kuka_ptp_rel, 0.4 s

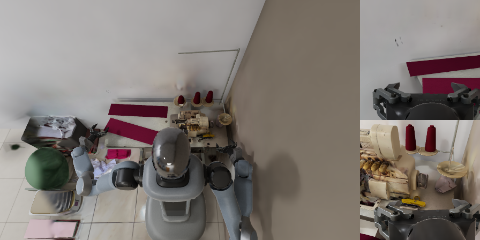R joints -117 71 71 135 25 -28 -30, 304 -345 180, 80 18 -57, 24 -97 3, 103. L joints 63 -41 -38 -48 -42 -15 52, 506 588 57, 91 -29 -29, -31 -95 0, 103. Camera -178 -21 1378, 48 -2 -88, -1 -100 1

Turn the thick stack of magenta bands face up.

L: PTP_REL {A1 -7.49, A2 -2.53, A3 3.56, A4 8.05, A5 2.62, A6 -2.73, A7 1.63}
L: GRIP(49.2)
